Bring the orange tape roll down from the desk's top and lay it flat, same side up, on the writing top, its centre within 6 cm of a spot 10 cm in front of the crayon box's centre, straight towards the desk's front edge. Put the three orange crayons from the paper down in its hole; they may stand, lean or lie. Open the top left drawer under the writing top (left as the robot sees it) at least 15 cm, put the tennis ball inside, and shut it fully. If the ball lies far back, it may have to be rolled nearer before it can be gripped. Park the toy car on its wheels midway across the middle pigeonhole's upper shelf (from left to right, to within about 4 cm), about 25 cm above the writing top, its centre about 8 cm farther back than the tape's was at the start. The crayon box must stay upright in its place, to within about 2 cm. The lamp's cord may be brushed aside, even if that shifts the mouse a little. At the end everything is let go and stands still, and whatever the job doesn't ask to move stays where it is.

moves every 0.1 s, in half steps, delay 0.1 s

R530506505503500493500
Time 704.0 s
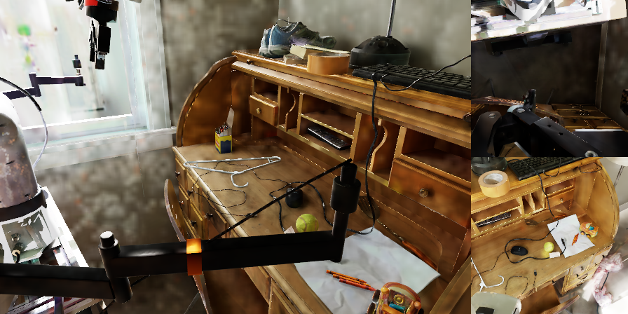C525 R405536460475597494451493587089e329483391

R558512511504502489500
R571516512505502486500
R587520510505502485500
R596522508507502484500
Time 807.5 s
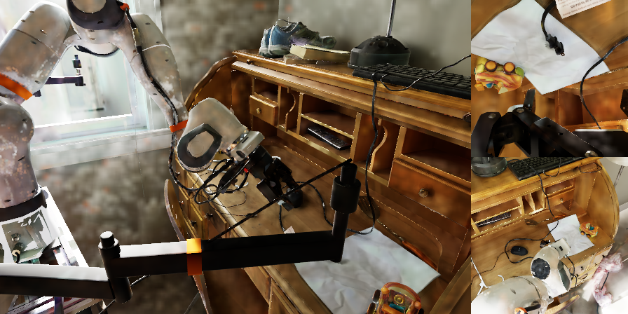C525 R537612421570566472536501593089e412507459

R550516458503504495500
R554520450503506495500
R545520463503504495500
R548524458501506496500
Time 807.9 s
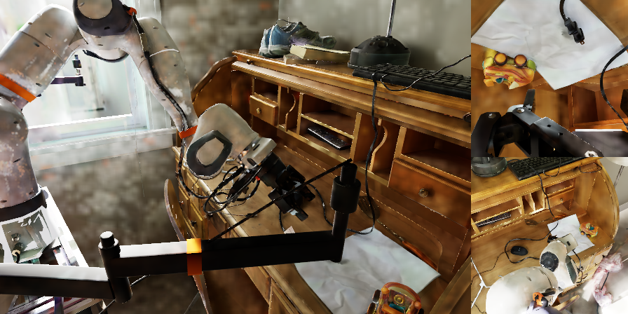C525 R544613411570564470540500592089e418510454

R550528458503506495500
R555534452503508495500
R545532465503508497500
R546536460503508497500
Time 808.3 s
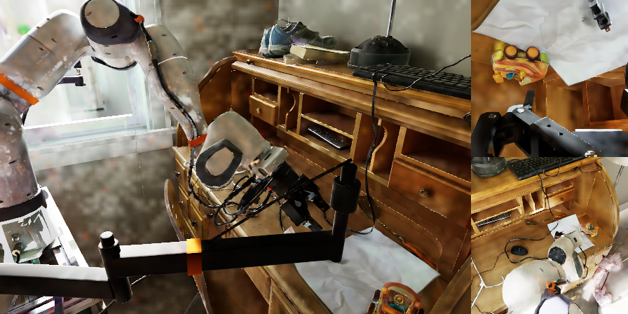C525 R551614399570562466543500590089e424515449

R548540460503510497500
R553546455505510497500
R544542467505508497500
R547546462505510495500
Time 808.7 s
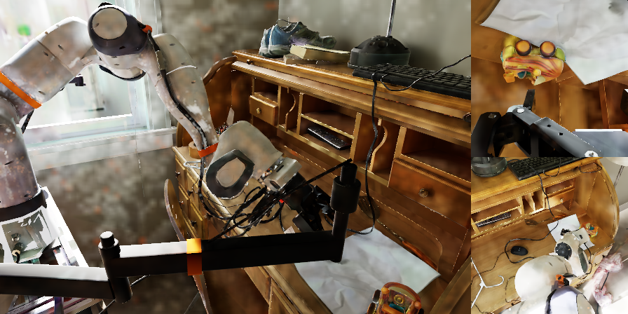C525 R557618390569562463547500588089e430521445

R545548463505510495500
R545550465505510497500
R544548469505508497500
R534540486505506497500
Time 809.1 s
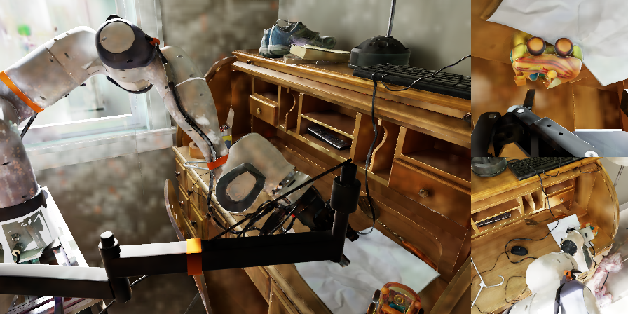C525 R561621382569561460550499586089e434527441

R529536493505506495500
R524534498505506497500
R523534503505506497500
R521532503505506497500
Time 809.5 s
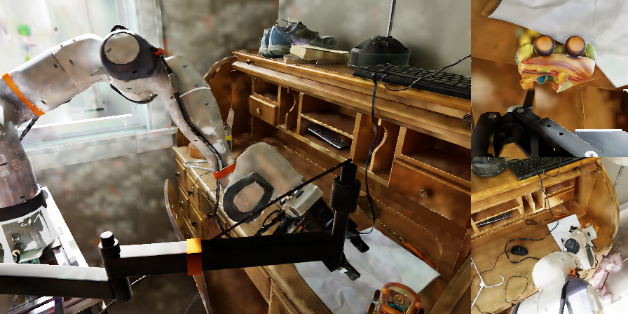C525 R565625377568560459552499585089e437533437

R519528504505506497500
R515528505505504497500
R515526505505504497500
R513526503505504497500
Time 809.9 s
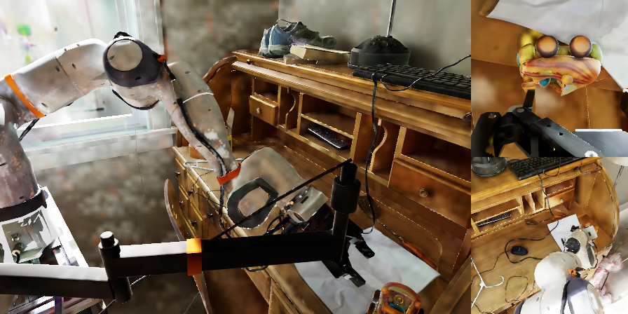C525 R567626375568560458554499584089e438535436

R512526507506504499500
R509524512506504499500
R507522519506504499500
R505520521506502499500
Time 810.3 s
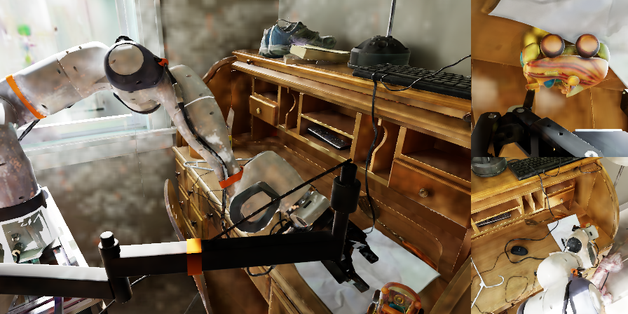C525 R568627373568560457554498584089e438537435

R503518522506502499500
R503518522506502499500
R502516518
R501512514
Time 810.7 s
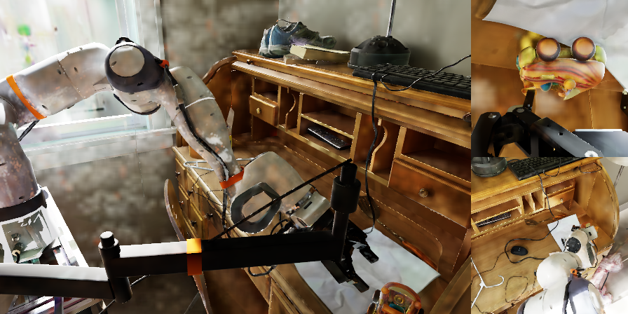C525 R569629374568560458555496584089e439538435

R500506508
hold
hold
R498496500
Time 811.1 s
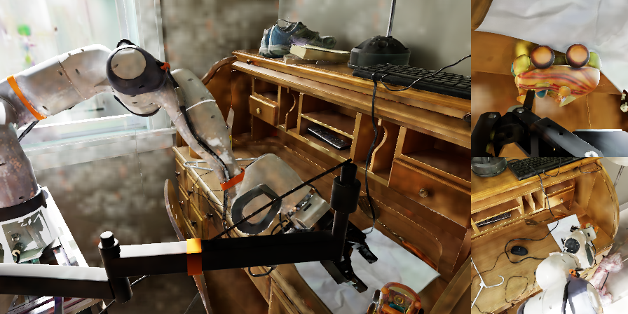C525 R569630375568560458555495583089e439539435

R498496499
R498496499
R498496499
R498496499
R497496497
R497498497
R498498499
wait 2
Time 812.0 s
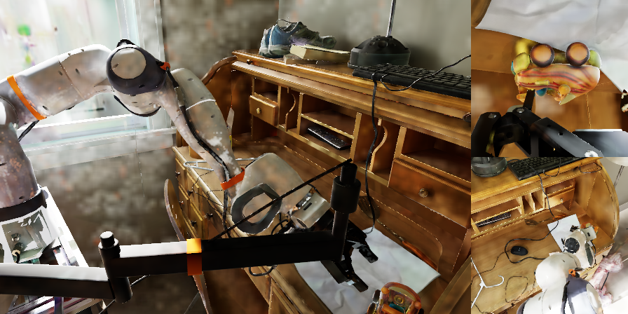C525 R569630375568560458555496583089e439540435

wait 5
R495526497500502500500
R496546493
R499552494500504500500
R506556492
R517552492
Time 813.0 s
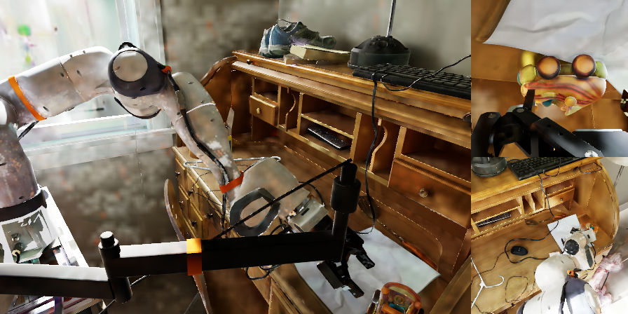C525 R566635374566561457557496582089e439542436

R525544492498502499500
R525530492
R529524493
R529520493
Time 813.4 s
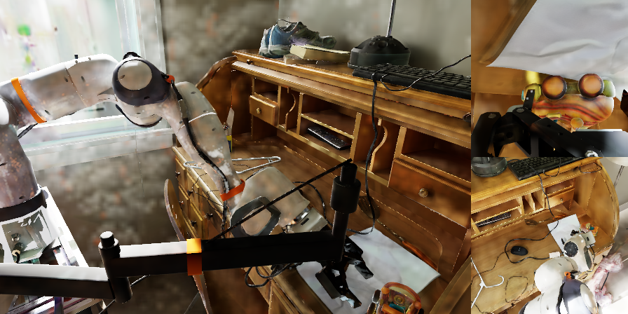C525 R567640373565562456558497581089e439546436

R531520493
R531520491
R532522488
R532522486
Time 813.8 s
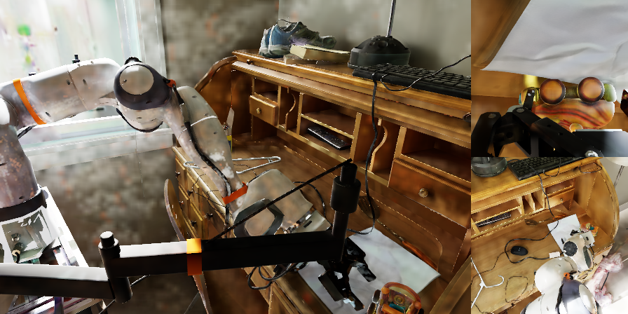C525 R569641373565562455558498581089e440549435

R528520489
R525516492
R519512495
R518510496
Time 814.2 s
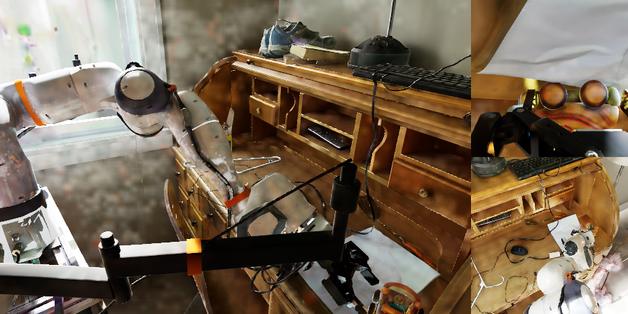C525 R570643372565561455558498581089e440552434

R516510496
R516508496
R512506497
R508504500
